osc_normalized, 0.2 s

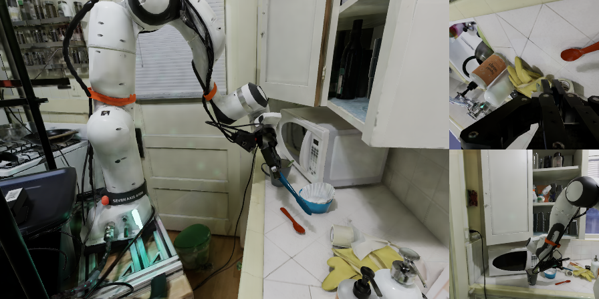R 437 -208 158, -22 -73 -64, 75 30 -60, 8. Camera -9 -688 500, 44 82 -36, 88 -48 -3

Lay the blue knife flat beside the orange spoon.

[-0.069, -0.227, -0.161, -0.069, -0.119, -0.146, 0.99]
